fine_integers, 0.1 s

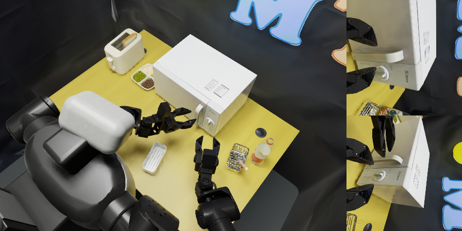R 445 -135 229, 80 50 -34, 53 -85 0, 41. L 512 5 174, 88 -33 -35, -35 -94 0, 44. Camera 16 -332 1194, 37 34 -86, 67 -74 -1
44461,-13514,22918,-22552,-6409,-15768,4054,51182,512,17364,23846,-4262,16582,4430

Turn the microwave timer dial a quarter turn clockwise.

44462,-13493,22917,-22544,-6410,-15760,4036,49489,2752,19993,24164,-4317,16412,4480
